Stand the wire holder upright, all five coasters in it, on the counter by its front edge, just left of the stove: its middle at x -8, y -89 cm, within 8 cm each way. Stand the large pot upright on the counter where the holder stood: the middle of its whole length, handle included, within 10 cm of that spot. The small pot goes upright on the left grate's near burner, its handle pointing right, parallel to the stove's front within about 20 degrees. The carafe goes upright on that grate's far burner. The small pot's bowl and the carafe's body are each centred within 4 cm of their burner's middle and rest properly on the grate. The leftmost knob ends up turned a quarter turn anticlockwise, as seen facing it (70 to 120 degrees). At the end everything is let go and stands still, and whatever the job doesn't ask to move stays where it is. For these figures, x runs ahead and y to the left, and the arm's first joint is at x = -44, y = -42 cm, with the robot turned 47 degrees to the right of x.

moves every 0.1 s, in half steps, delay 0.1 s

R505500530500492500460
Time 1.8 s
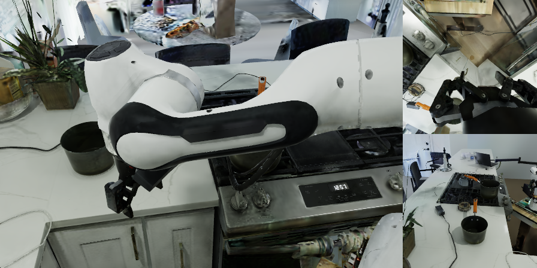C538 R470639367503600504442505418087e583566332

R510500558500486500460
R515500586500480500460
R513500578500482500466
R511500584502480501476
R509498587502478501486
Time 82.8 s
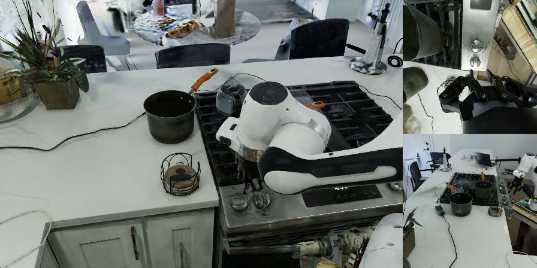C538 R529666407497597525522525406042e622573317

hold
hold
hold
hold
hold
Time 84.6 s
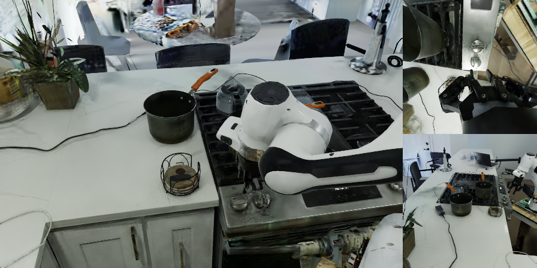C538 R529666407496596526522526406042e623573317

done
